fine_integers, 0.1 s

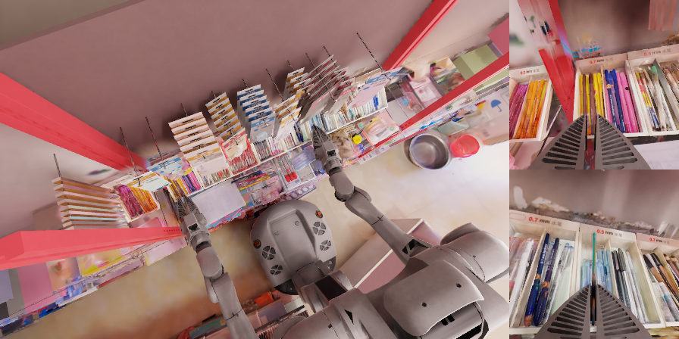R 532 -239 299, 92 -21 -34, -15 -97 21, 5. L 478 442 325, 90 13 -41, 6 -98 -18, 13. Camera 251 209 1310, 21 -10 -97, -41 -91 0
53187,-23924,29885,23778,-46,16343,527,47818,44249,32533,-24908,672,-15974,1287

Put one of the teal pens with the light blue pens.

53308,-23885,29907,23776,-56,16356,2027,47826,44249,32540,-24918,671,-15977,1260
